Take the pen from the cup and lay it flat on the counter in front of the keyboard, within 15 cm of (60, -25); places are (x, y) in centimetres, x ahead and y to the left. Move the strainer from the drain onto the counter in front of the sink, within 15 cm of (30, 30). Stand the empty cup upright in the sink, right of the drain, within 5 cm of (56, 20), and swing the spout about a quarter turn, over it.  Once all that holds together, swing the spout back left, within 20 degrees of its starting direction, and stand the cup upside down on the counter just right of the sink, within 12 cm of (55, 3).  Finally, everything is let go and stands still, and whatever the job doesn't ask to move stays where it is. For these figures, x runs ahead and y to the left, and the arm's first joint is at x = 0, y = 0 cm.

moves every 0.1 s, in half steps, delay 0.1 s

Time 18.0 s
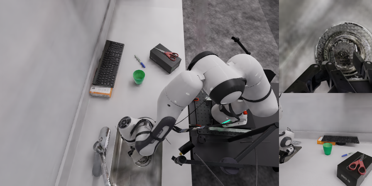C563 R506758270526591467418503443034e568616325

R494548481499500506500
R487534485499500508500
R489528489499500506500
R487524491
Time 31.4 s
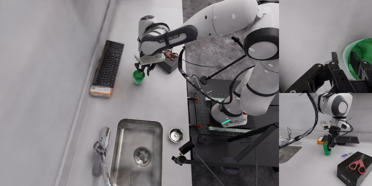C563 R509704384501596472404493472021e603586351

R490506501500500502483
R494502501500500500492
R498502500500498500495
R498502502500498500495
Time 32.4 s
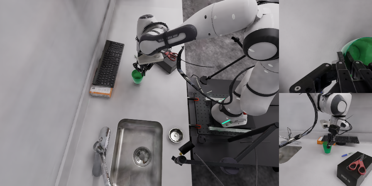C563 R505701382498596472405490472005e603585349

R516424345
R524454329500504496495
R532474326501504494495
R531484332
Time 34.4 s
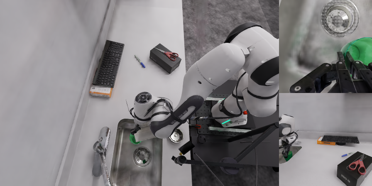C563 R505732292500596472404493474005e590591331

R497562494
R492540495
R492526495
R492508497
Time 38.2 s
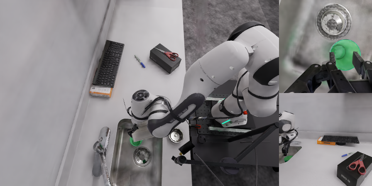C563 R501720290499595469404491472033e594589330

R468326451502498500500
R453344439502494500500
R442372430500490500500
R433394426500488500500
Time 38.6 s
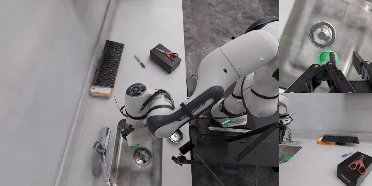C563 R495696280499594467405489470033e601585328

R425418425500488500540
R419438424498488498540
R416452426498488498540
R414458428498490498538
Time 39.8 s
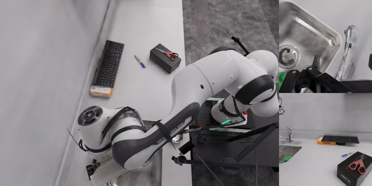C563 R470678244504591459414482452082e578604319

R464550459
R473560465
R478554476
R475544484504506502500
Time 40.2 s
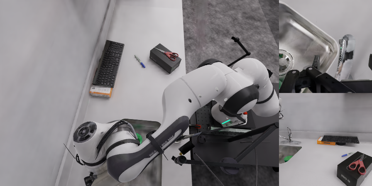C563 R468689235507591459415484449082e572613315

R476524494504508504500
R476508500504508504500
R475490508503508506500
R475480512503508506500
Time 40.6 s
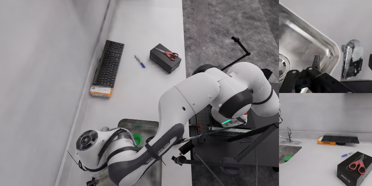C563 R468697232508591458415484449082e570617313

R477476514503506506500
R479476514504506504500
R479476514504506504500
R483480512504506504500
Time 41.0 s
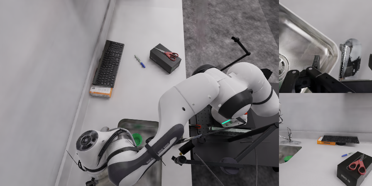C563 R467696232506591459415483450082e570618312

R489486509
R497494506
R502498504
R504498502
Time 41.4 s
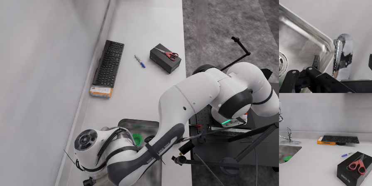C563 R465694233504591460414483452082e570618313

R504500502
R504500500
R504500500
R504502500
R504502502
R504502502
R504502502
R504502502
R504500502
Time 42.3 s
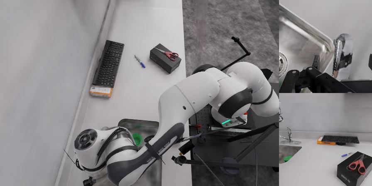C563 R465694233504591460414483452082e570618313

hold
hold
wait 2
R502498502500500500467
R500498500500500500467
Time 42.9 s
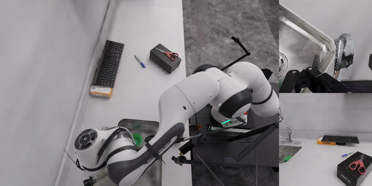C563 R465694233504591460414483452081e570617313

R510500505500494500470
R519500512500490502479
R534500521502482504487
R545500530501474508500
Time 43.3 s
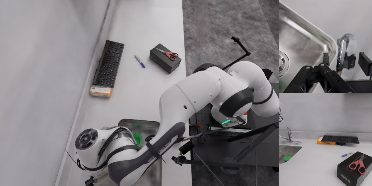C563 R467694234505592460415483450051e571616314

R559498540501468510500
R566498546501464512500
R575498561501458512500
R578498573503454512500
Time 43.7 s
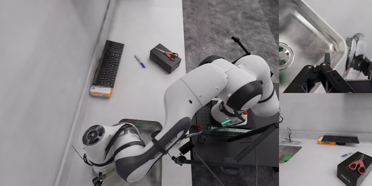C563 R473694239507592462424480438049e574609317

R578498592503450514500
R575498603501448514500
R566498616501444516500
R557498626499442516500
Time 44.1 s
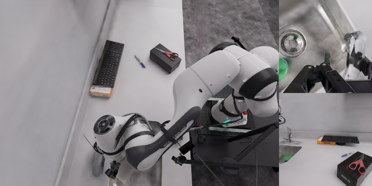C563 R483695251510593466443477421049e581600323

R540496628499440516500
R526496629497440516500
R511494622497442514500
R500492612497446512500
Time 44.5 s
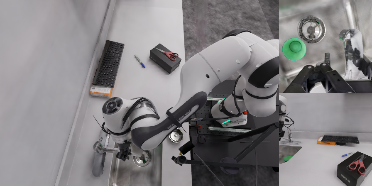C563 R489695270511595470469475408049e588593330

R494492592497452510500
R489492575499458508500
R491492553499468506500
R493490537500474502500
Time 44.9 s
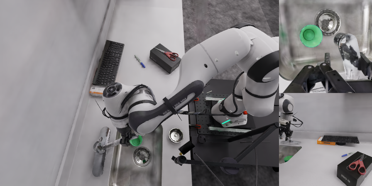C563 R488695284512595471491472404049e589592333

R496490524500482500500
R497490516500488498500
R495490510500492498500
R495490508500492498500
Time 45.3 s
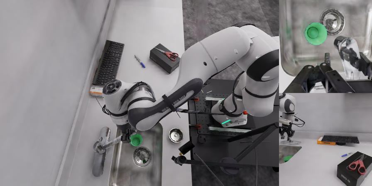C563 R488696286512595472497473404049e589592334

R493490507500492498533
R493490507500492498533
R491490505498494500530
R488492499498498500522
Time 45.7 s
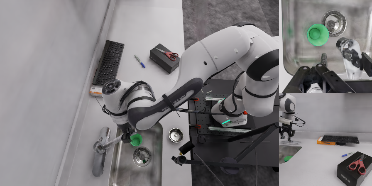C563 R488695288514595474499473404064e589592334

R490496495498500500514
R493500493498500500506
R495504493
R495506493
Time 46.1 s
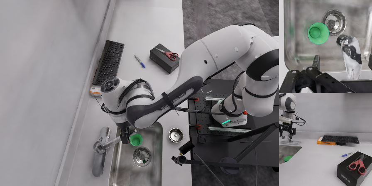C563 R487693288514595473500473404082e589592335

R497506494
R497504494
R498502496
hold
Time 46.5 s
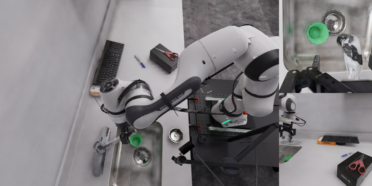C563 R487694288514595473500473404082e588593335

hold
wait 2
R506498474500512498500
R513498447501524494500
R518498413499542490500
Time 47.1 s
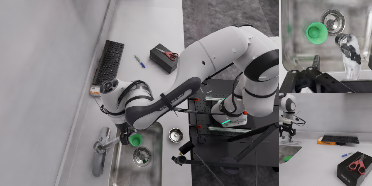C563 R487694286514595472498472404082e588593334

R518498389499554488500
R507500378501560488500
R497502375501562488500
R479502376499564488500
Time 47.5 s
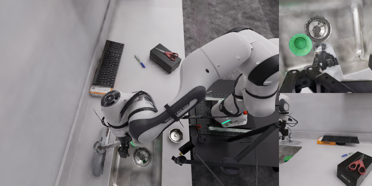C563 R490694271514594470475474407082e588593330

R463502374497564488500
R445502382495564486500
R432502387495564486500
R421500398495560488500
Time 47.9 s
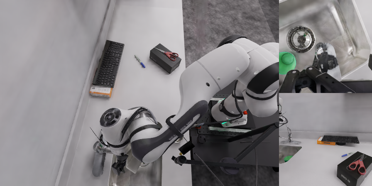C563 R487694254511594467448477418082e585597324

R414500410495556489500
R410500426495550489500
R409500437495546489500
R416500450495540491500
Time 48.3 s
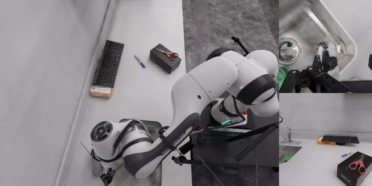C563 R479694241508593463428480434082e578604319

R423500459495536491500
R434498470497530492500
R442498475499526492500
R449498481499522494500
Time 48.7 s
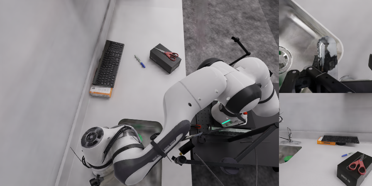C563 R470694235506592460418481445082e573612315

R455498486499520494500
R465496493498516496500
R470496497500514496500
R478496500500512498500
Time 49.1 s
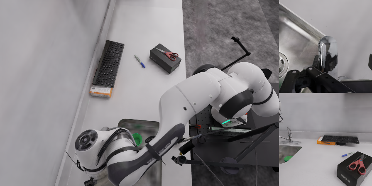C563 R466695233505591459415483451082e570617312

R482496502500510498500
R484496505500508500500
R486496505502508500500
R488496505502508500500
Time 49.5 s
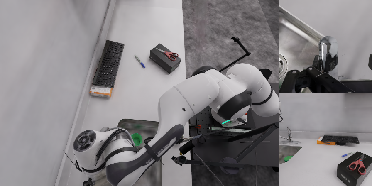C563 R465694232505591459414483452082e569619312

R489498505502506500500
R491498505
R494500503
R496500504
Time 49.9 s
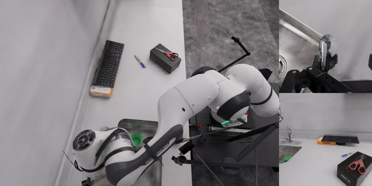C563 R464694232504591459412483455082e569619312

hold
hold
hold
R504502500
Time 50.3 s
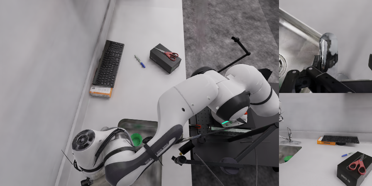C563 R463694233504591460412483455082e569620312

R504502500
R504502500
R504502500
R504502500
R504502498
R504502498
R504502498
R504502500
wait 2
R501474510
R500450522
R504414547
R508384571500502500500
R524398585502504498500
R542422590502506498500
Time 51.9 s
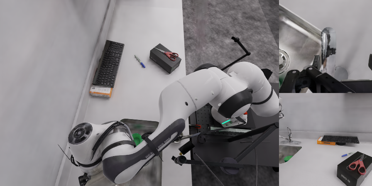C563 R462685238503592460412484455082e570616314

R559464584504508496500
R573494579505508494500
R577510579504510496463
R577514581502512500463
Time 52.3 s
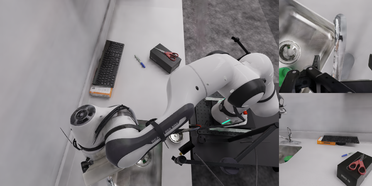C563 R467678250504593463410487458081e576606319

R580514588504512500466
R586514594504512502475
R591518599504512502484
R593526601504512504492
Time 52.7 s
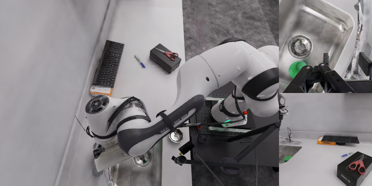C563 R475681262504594467408491463049e585597324

R595542603504512504500
R595556603504512504500
R595582599504510504500
R592600595504508504500
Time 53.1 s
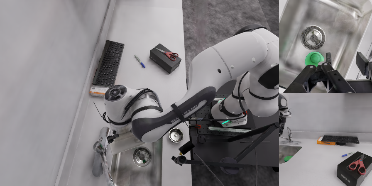C563 R486688276503595470405493468045e594589327

R583622582501506506500
R574634571499504506500
R561640558497502506500
R550642549497502506500
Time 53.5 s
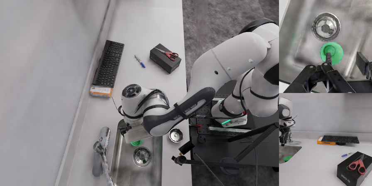C563 R497707288503596472404494472045e597587329

R535628537497500506500
R525614530497500506500
R514582521497500506500
R507556515497500508500
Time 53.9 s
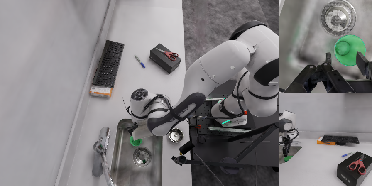C563 R503726294503596472404495472045e593590330

R501528508497500508500
R500510504497498508500
R498500502497498506500
R498498502497500506500
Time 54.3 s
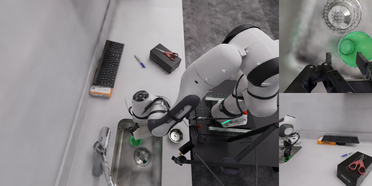C563 R504731295502596472404494472045e590592330

R498498502497500506500
R499522494497500506500
R503544488
R506564482
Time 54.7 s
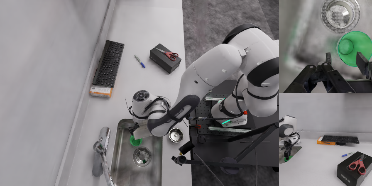C563 R503732295501596472404493472045e589592330

R504574476
R502564476
R498550480
R493528483
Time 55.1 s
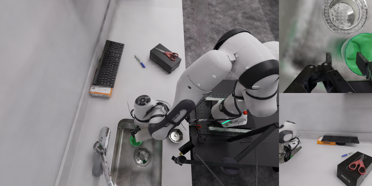C563 R505741294501596472404493472045e585596330

R489512485
R487502485498500504460
R489498487498500504460
R491500489498498502460
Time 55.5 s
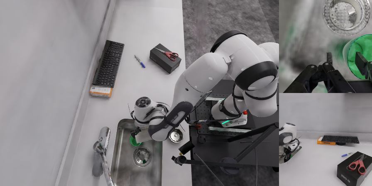C563 R505743293500596472404492473038e583597330

R497502494500498500467
R498504498500500500475
R500504500500500500484
R500502502500500500492
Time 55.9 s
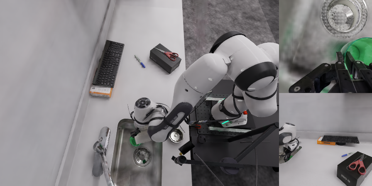C563 R504743292500596471404491472007e583598329

R502502502500500500495
R502502502500500500495
R502474502500500500495
R502446502
R502396502
R506352505
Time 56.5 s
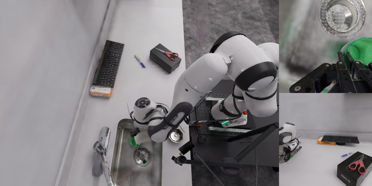C563 R503742291499596471405490472005e584596329

R513318515504502496495
R519302530508504497495
R527306553516504497495
R532314569522504498495
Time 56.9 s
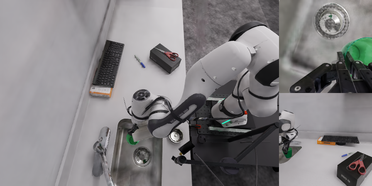C563 R500719291497595470405488471005e595588329

R533348595538508499495
R531376617552510503495
R528420627562512506495
R527454627566514506495
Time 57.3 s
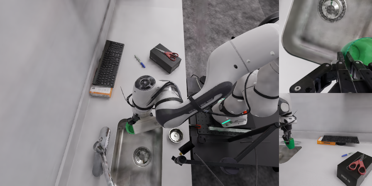C563 R500697303494599487405490470005e610581330

R525482623568516508495
R523498621569516510495
R521504620569514510495
R519504618569514512495
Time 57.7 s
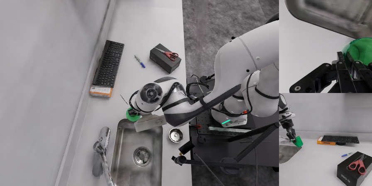C563 R501695320489597520404495471005e613580330

R514504614569514512495
R510508609569514514495
R507512599569514516495
R504516593569512516495
